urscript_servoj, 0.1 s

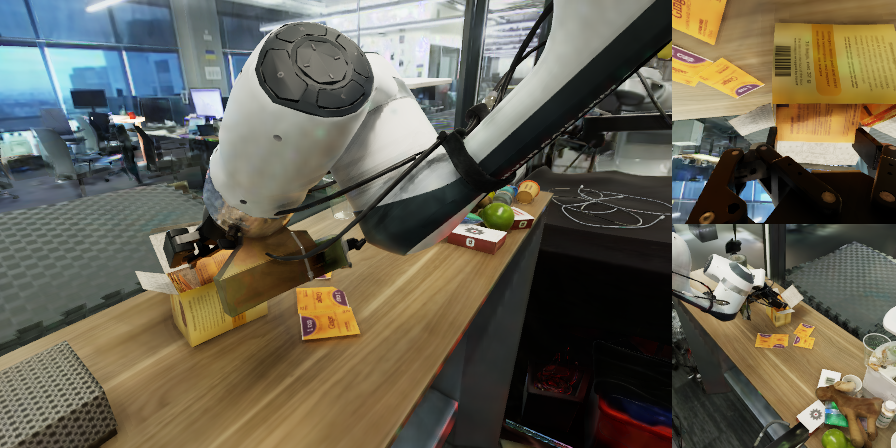R joints 30 36 -22 -98 -70 169 95, 783 166 98, 74 -17 -66, 22 97 0, 73. Camera 383 391 313, 59 -71 -38, -78 -63 -3
servoj([0.5276, 0.6290, -0.3878, -1.7185, -1.2248, 2.9523, 1.6512])
rq_move(32)

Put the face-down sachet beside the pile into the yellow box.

servoj([0.5282, 0.6427, -0.3907, -1.7059, -1.2252, 2.9589, 1.6543])
rq_move(154)
